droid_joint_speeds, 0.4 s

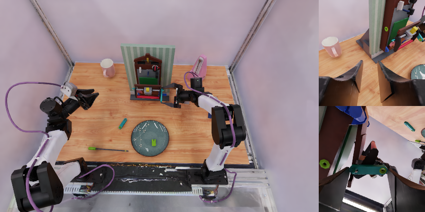R joints 9 105 63 -4 -55 108, 386 -84 162, 26 86 -43, -88 2 -47, 74. L joints 15 60 28 37 52 -3, 333 252 255, 80 -60 4, -60 -80 0, 29. Camera -120 -49 917, 50 -1 -86, 1 -100 2

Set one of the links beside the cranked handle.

[0.01, -0.02, -0.22, 0.56, 0.09, -0.08, 0.61, 0.00, 0.00, 0.00, 0.00, 0.00, 0.00, 0.66]
